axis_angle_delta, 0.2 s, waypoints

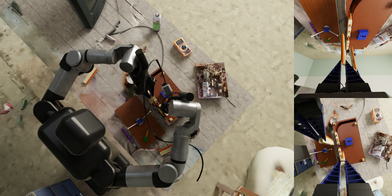R 453 -167 303, 10 38 -92, 95 -31 -2, 14. L 414 -77 299, -7 -51 -86, 99 -14 0, 14. Camera 210 -256 1451, 15 16 -97, 70 -71 -1

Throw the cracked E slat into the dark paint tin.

right position: 0.7 -6.0 -0.1; rotation: 0.04 0.17 -0.98 10.7; gripper: 0.0
left position: 0.8 -2.2 -0.5; rotation: 0.81 -0.32 0.50 1.2; gripper: 0.0
